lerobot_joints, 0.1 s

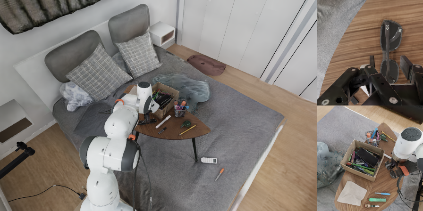R joints 16 16 3 -110 -1 124 68, 574 201 49, -1 1 -100, 73 69 0, 46. Camera -7 -262 1094, 54 34 -77, 53 -85 0
{"j1.pos": 16.2, "j2.pos": 15.7, "j3.pos": 3.1, "j4.pos": -110.4, "j5.pos": -0.9, "j6.pos": 123.6, "j7.pos": 67.7, "grip.pos": 52}

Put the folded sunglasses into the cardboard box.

{"j1.pos": 16.4, "j2.pos": 18.1, "j3.pos": 3.0, "j4.pos": -111.1, "j5.pos": -1.1, "j6.pos": 126.8, "j7.pos": 68.3, "grip.pos": 52}
